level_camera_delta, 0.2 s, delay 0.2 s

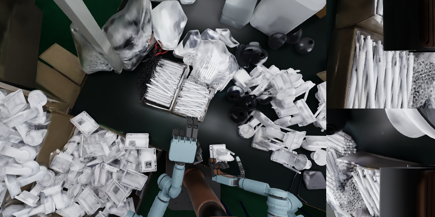R 331 932 -197, 18 28 94, 84 -54 0, 112, tips -76 -53 120, -110 -180 110, -85 -191 107, -14 -81 61, 5 -92 53. L 130 836 -54, 14 92 38, -24 -34 91, 100, tips -78 61 116, -99 174 111, -74 185 108, -12 82 61, 8 92 53. Camera 1082, 0 100 7, 100 0 0

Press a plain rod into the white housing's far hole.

R509511459492503538507t500501500i499498499m499498499r500500500l500500500 L493552511485503533516t499497501i496508497m496508496r500500500l500500500
